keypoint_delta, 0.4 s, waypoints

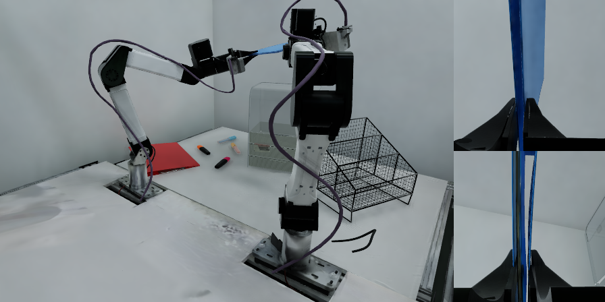R 228 35 984, 42 -7 90, 23 97 -3, 6. L 99 71 1118, 96 -26 2, 26 96 -2, 3. Camera 516, 0 37 93, 100 0 0

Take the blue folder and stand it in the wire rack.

R502501501506508498502496498 L502502498509542503491466505
